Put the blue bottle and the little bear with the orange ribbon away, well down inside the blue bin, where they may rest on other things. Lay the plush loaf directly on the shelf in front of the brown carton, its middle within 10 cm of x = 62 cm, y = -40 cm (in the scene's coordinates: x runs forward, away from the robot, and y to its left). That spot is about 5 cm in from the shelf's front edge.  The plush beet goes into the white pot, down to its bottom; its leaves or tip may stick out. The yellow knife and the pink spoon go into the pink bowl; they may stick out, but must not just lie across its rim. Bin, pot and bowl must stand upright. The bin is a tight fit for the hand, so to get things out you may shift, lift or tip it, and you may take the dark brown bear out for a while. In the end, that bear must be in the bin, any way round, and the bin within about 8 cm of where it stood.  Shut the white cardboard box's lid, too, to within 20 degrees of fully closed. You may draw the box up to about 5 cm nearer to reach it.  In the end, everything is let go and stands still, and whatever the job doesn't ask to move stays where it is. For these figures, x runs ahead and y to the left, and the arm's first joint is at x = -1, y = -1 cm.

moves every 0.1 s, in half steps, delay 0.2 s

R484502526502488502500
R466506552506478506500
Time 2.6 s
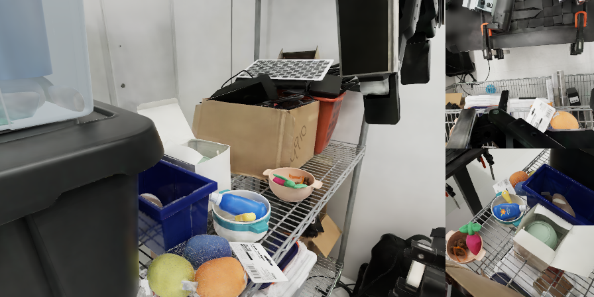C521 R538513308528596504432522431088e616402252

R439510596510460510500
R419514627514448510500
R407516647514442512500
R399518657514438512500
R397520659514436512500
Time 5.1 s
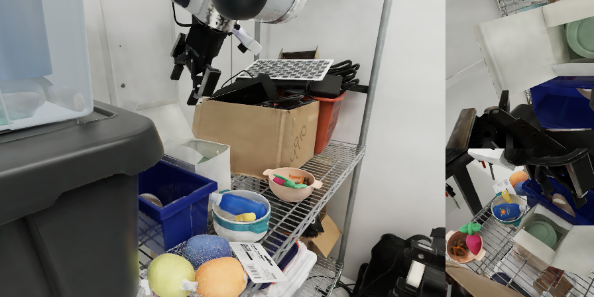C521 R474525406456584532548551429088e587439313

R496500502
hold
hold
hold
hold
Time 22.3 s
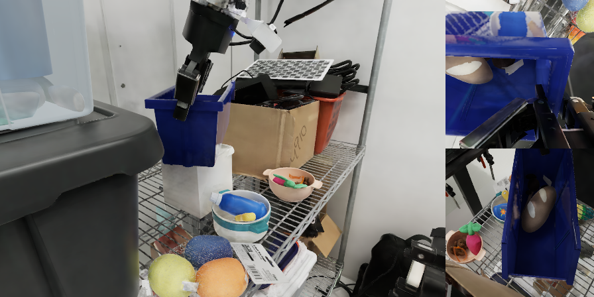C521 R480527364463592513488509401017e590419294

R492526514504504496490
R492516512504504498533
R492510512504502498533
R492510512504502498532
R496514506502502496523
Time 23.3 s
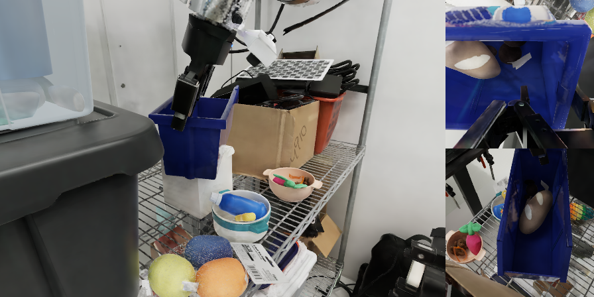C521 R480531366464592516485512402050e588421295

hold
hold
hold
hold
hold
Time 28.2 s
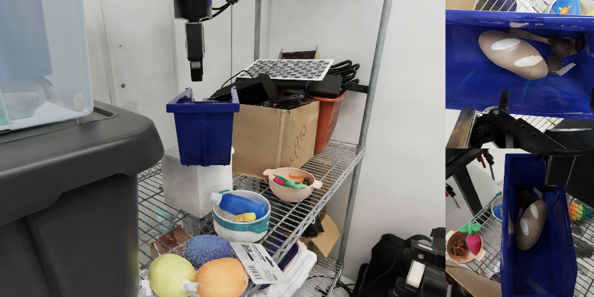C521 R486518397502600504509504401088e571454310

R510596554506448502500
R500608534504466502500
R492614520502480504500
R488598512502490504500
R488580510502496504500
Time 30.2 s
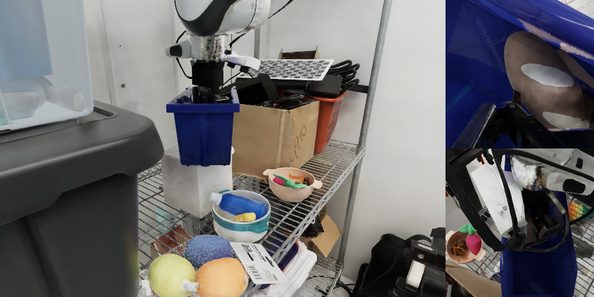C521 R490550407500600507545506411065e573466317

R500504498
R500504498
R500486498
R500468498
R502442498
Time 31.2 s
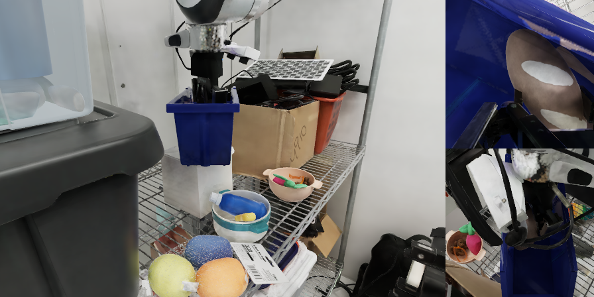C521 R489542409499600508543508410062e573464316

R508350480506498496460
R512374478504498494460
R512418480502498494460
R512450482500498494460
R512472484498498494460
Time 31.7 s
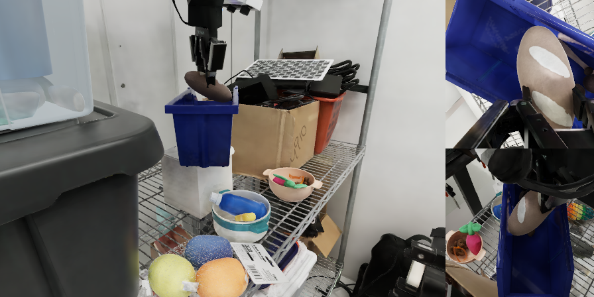C521 R489518409497599512543512411046e574455314

R512480486498498494490
R510478486498498494490
R510476488
R508476490
R506478494
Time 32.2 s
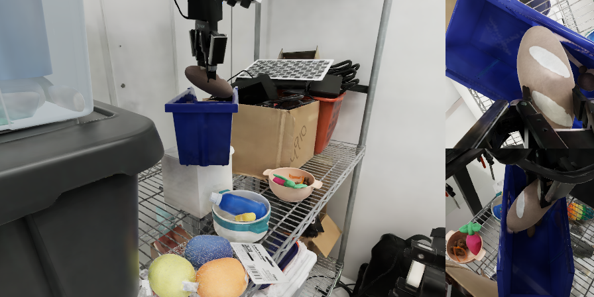C521 R489516408498599512543511411046e574453313

R504484498
R502494502
R502502502
R500504502
R498504502
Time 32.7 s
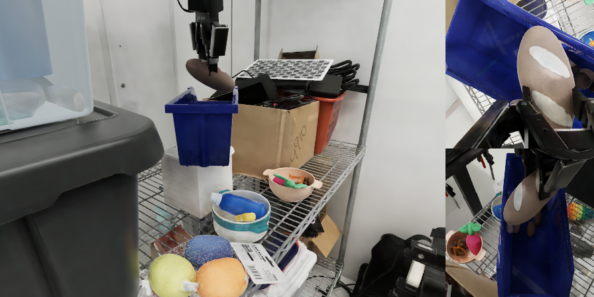C521 R490513406500599512544511411046e574452312

R498504502
R496504500
R496504500
R496504500
R496504500
R496504500
R496502500
hold
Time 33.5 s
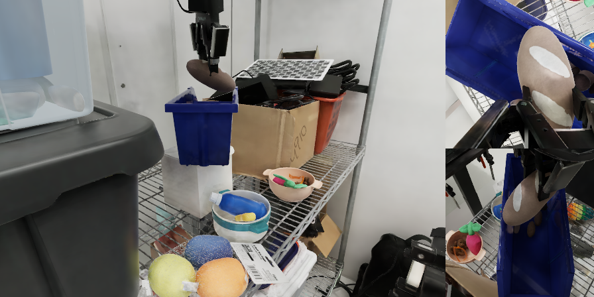C521 R491513407501599512544510411045e574452312

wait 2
R528500496
R558502492
R612504483
R658502469
R692510461496502500490
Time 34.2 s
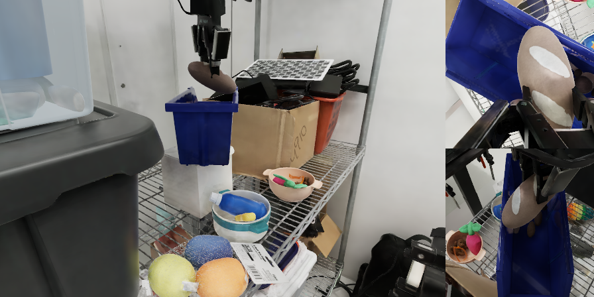C521 R492514408499599513544512411045e577448312

R708524449
R702560453494504498490
R686582465494506502490
R664594489496508506490
R650596511496510508490
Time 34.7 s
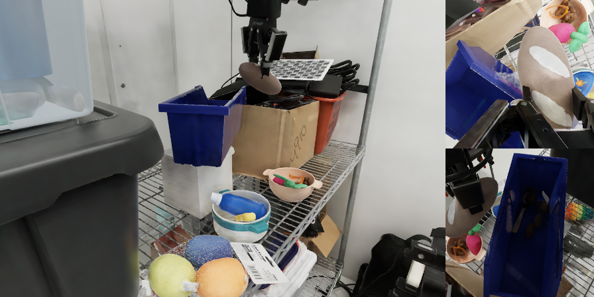C521 R523517411498599512542512410045e595430309

R640596527496512510490
R632592535496512512490
R618598543498510512490
R606604547498510512490
R584614545500506510490
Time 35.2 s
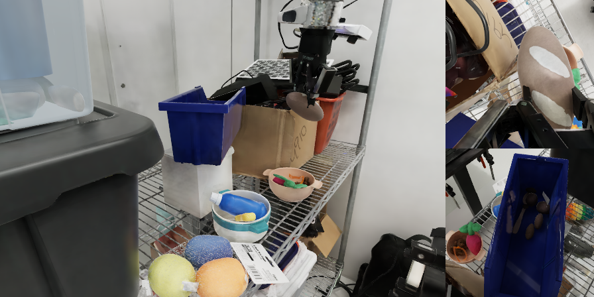C521 R552535418495599509534511407045e606429312

R566622542500504508490
R544624540500502506490
R530626542
R522626546
R520626548
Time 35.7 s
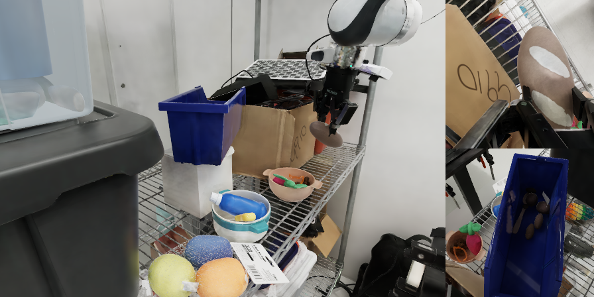C521 R569557426492599508529510405045e612439321

R518618546
R516608542
R508586532
R502568524
R500556516
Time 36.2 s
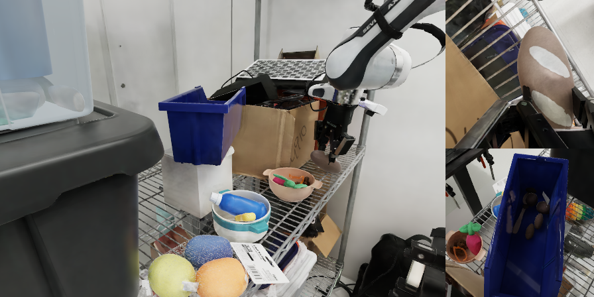C521 R573579431491599507529510405045e612454329

R500558508
R500546504
R502538500
R504532496500498498540
R504530496500498498540
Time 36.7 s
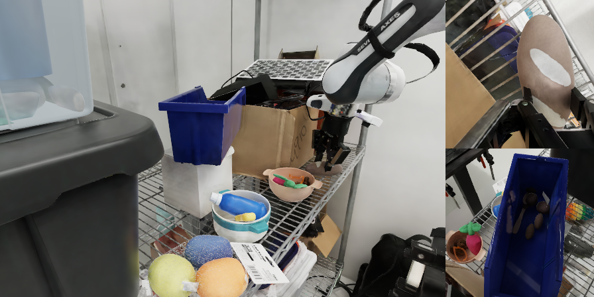C521 R573586434489599509529511405044e612462332

R506528494500498498540
R504522496502498498533
R502510500502500500523
R500496504502500500513
R500488504
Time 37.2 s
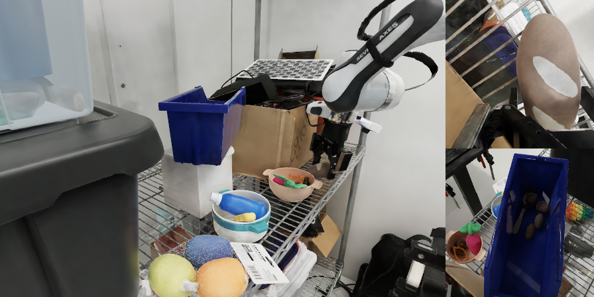C521 R574591433490599508530511405076e612464332

R500488504
R500492500
R500494496
R500496494
R500496494
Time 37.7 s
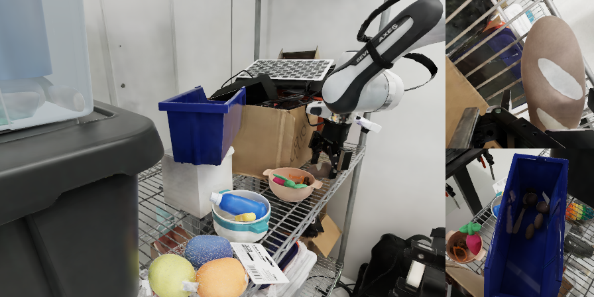C521 R574591435490599509530512405085e612465332

R500496494
R500496494
R500496494
R500498492
R500498492
R500500492
R502500494
hold
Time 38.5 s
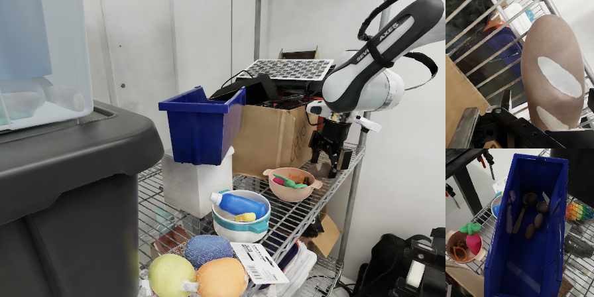C521 R573590434490599509529512405085e612465332

hold
hold
hold
R500466502
R498434502
R492388492
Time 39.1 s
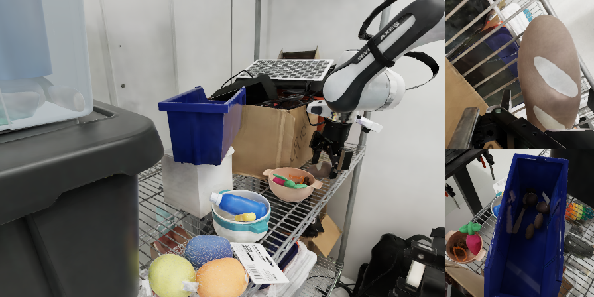C521 R574590434490599509529511405085e612463332

R488354480
R466344446
R449348418
R431362392
R425372378
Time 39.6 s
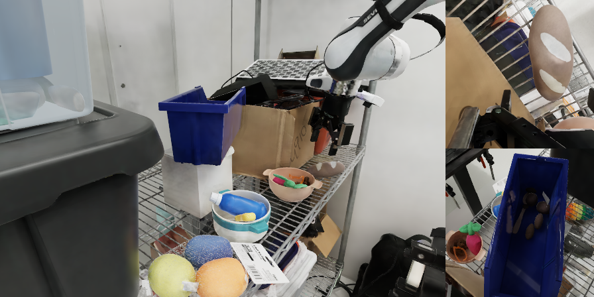C521 R570569433489599511529513405085e613450327

R423378373
R423378375
R421378379
R419376383496504502500
R409380391494510504500
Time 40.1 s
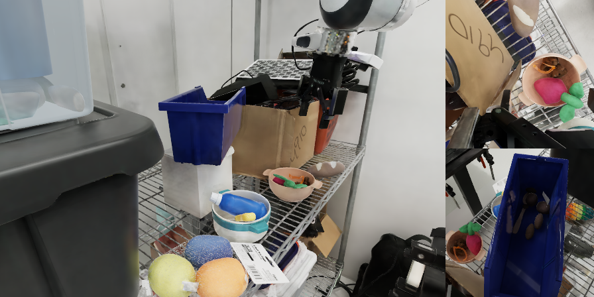C521 R554545414490599510531512406085e610429313

R401382399492512508500
R385390411490518512491
R373396421488520516491
R358404435484526520487
R348410445482530522494
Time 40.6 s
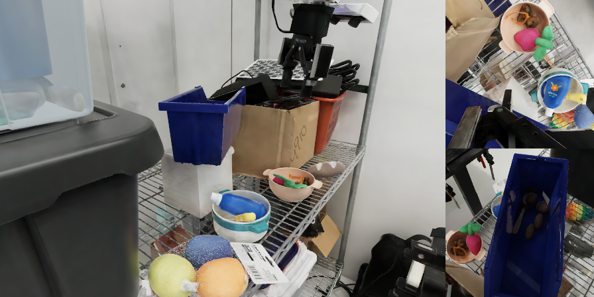C521 R535523394488599507525510404079e606416298

R340414459480532524489
R336418465478532526494
R356432477480526524492
R376448487482522522500
R416472501484514516500
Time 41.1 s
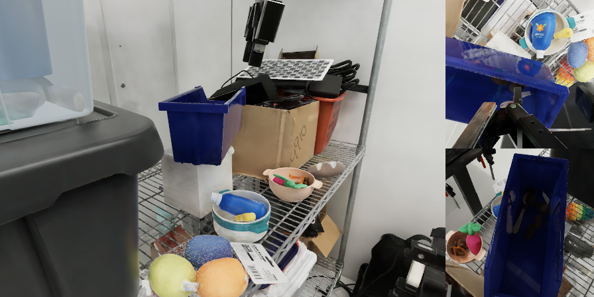C521 R509506381478598502506504400063e602414293

R446488512488508512500
R464496516490504510500
R470496516492502508500
R472494514494500508500
R474492512494500508500
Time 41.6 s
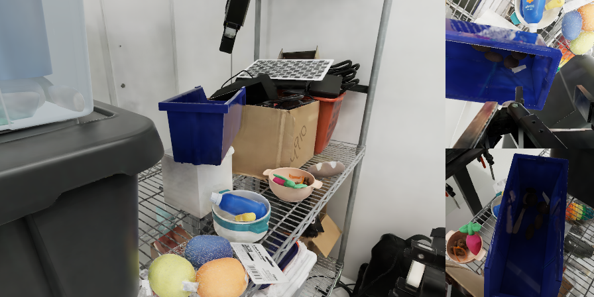C521 R499502379473596500499499400060e599416295

R476492512496500506500
R482492512
R488494508
R496496506
hold
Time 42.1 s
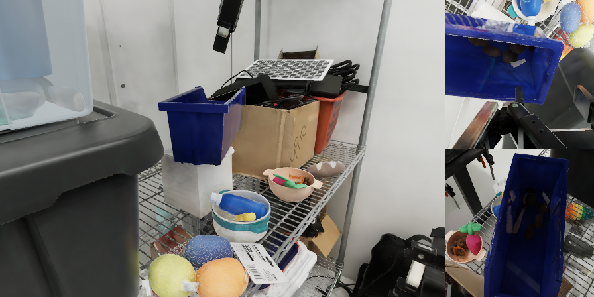C521 R496502380471596497498496400060e598418297

R504498500
R504498498
R504500498
R504500498
R504500498
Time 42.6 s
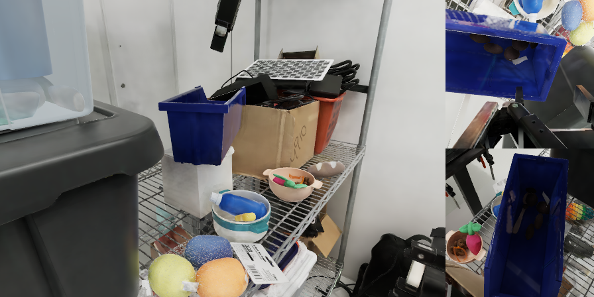C521 R496501381470595497498496400060e597419297

R504500498
R504500498
R504498496
R504498496
R486522488500508504500
R468546478500516508500
R444578468502526512500
R428600462502534516500
R438602468502530514500
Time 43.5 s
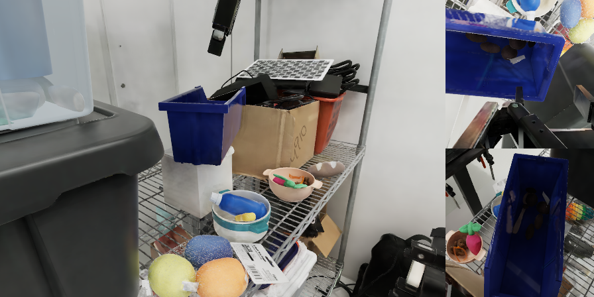C521 R494504379468595497496496400060e597419297

R456598480502524510500
R476580496502516508500
R488568508502512506500
R492558510502508504500
R492556510502508504500
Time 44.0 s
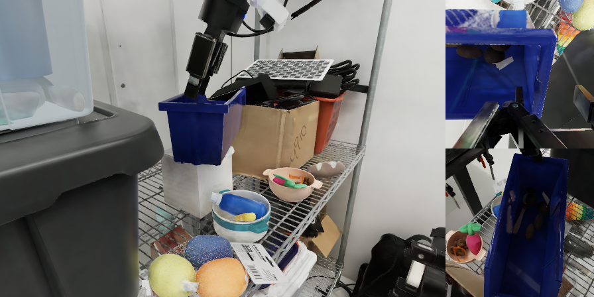C521 R485521373463593501484495401060e593421298

R488540508504506504500
R488526506504504504500
R488512504504504502500
R488504504504504502500
R490502506504504502460
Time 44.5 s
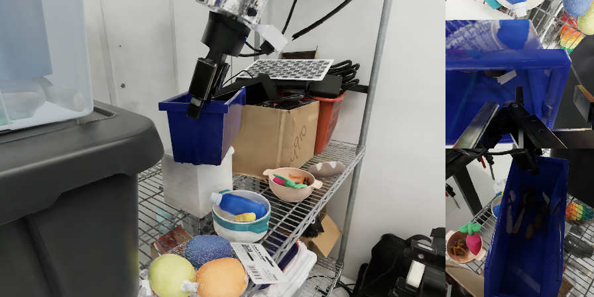C521 R486529374463593501482494402060e592424301

R490502506504504502460
R492504506504504502460
R496506504502502500460
R498506502502502500464
R500504500500500500474
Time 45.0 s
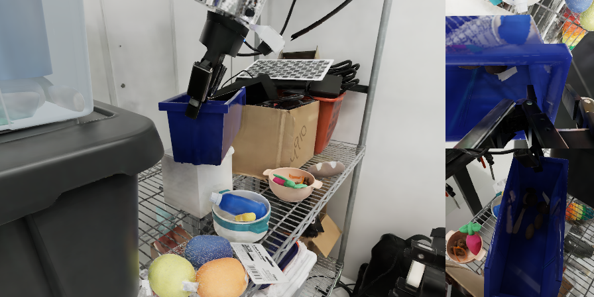C521 R484529374462592503481495402031e592424301

R500502500500500500483
R500502500500500500483
R500502500500500500483
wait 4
R500490496508500498490
R498478494514500496490
R498470492520500494490
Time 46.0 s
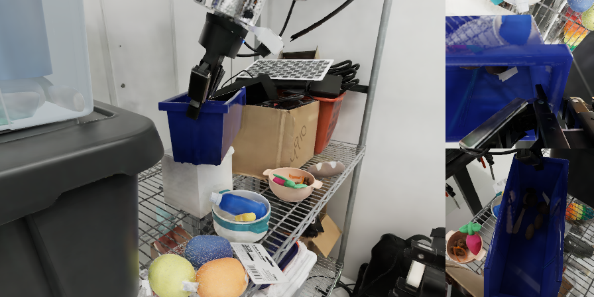C521 R484529375462592504481496402017e591424301

R500458490522500492490
R504456492518500494490
R506456496512500498490
R510458502510500500490
R512460508508500500490
